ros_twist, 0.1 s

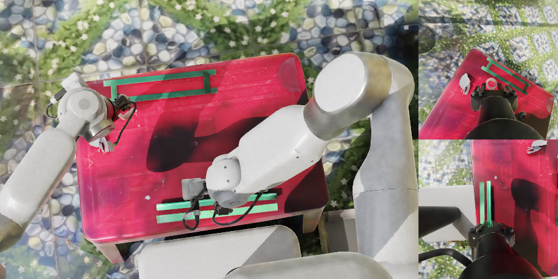R 280 -10 27, 0 6 -100, 100 -3 -1, 14. L 533 193 60, 28 -17 -95, 45 -85 28, 40. Camera 120 35 1357, 23 -3 -97, -14 -99 0

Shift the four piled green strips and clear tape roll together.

right_twist: {linear: {x: -0.020, y: -0.005, z: -0.005}, angular: {x: 0.00, y: 0.05, z: 0.00}}
right_gripper: {position: 0.000}
left_twist: {linear: {x: -0.032, y: 0.000, z: 0.007}, angular: {x: -0.15, y: 0.12, z: 0.15}}
left_gripper: {position: 0.029}
